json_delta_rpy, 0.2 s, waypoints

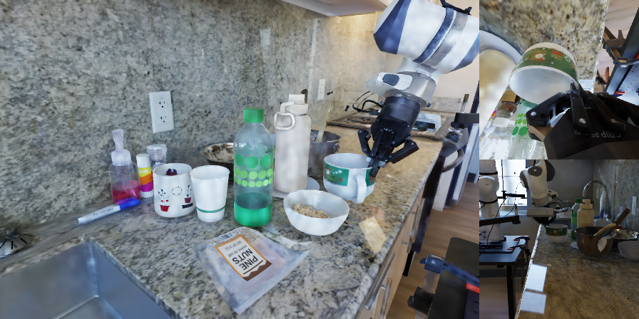R 353 -177 112, 13 48 -87, -98 20 -4, 6. Camera 207 445 330, 62 -72 -32, -76 -65 0

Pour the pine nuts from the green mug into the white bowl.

{"arm": {"position": {"x": 7.7, "y": -18.0, "z": -15.9}, "rotation": {"roll": -1.1, "pitch": -0.6, "yaw": 1.4}, "grip": 0.01}}
